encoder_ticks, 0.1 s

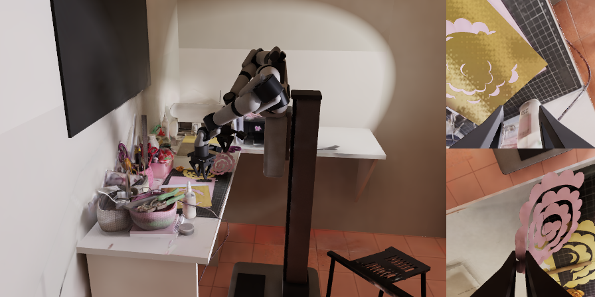R joints -83 65 -108 -130 -34 -6 -54, 229 -131 105, -1 0 -100, 32 95 0, 8. L joints -67 90 -88 -132 -20 5 -59, 271 254 134, -1 -1 -100, -86 50 0, 33. Camera -46 1790 821, 14 -93 -34, -99 -15 0
1106,2792,814,571,1657,1985,1431,8,1282,3077,1050,548,1817,2107,1381,33

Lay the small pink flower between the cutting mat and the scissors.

1099,2822,806,607,1623,1921,1462,2,1282,3078,1053,552,1821,2100,1382,34
